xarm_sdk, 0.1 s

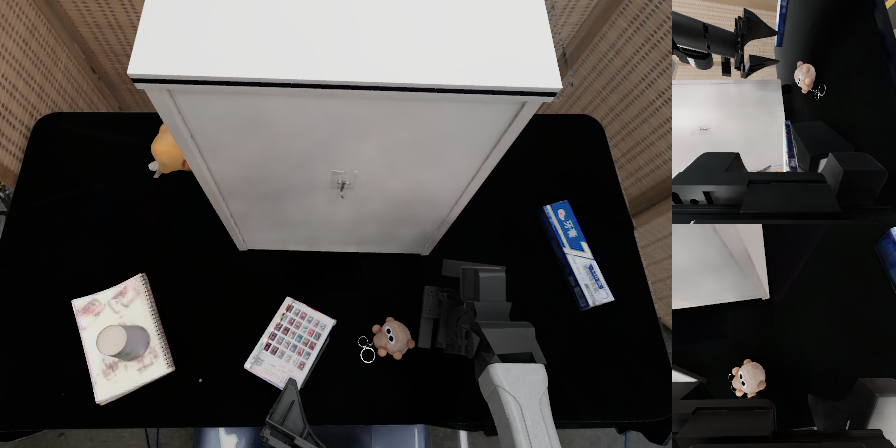R 358 -203 110, 31 4 -95, 2 -100 -4, 74. L 241 59 133, 91 -33 -24, -23 9 -97, 37. Camera 239 -1 906, 36 2 -93, 13 -99 3
right.set_servo_cartesian([357.9, -202.7, 110.0, -177.9, -18.4, 0.3])
right.set_gripper_position(850)
left.set_servo_cartesian([240.8, 58.6, 132.6, -104.0, 0.4, -109.8])
left.set_gripper_position(427)

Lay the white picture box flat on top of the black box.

right.set_servo_cartesian([355.7, -192.3, 112.5, -175.6, -20.6, -7.5])
right.set_gripper_position(849)
left.set_servo_cartesian([240.0, 60.7, 120.5, -104.0, 0.3, -109.8])
left.set_gripper_position(769)
